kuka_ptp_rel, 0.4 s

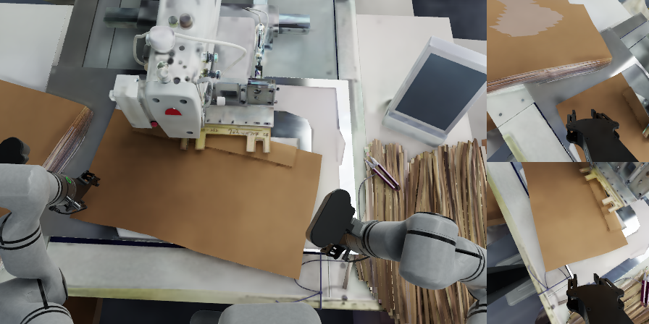R joints 43 91 -99 -129 -114 -116 193, 267 -135 86, 20 16 -97, 88 -46 10, 45. L joints -30 -93 59 103 148 127 -235, 341 397 87, 25 9 -96, 81 -57 15, 45. Camera 116 42 881, 36 2 -93, 4 -100 0

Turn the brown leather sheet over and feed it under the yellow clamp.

R: PTP_REL {A1 10.06, A2 2.47, A3 -11.30, A4 3.49, A5 2.25, A6 2.47, A7 7.64}
R: GRIP(39.8)
L: PTP_REL {A1 1.18, A2 4.24, A3 3.15, A4 -7.74, A5 -4.86, A6 -2.24, A7 -8.11}
L: GRIP(38.9)
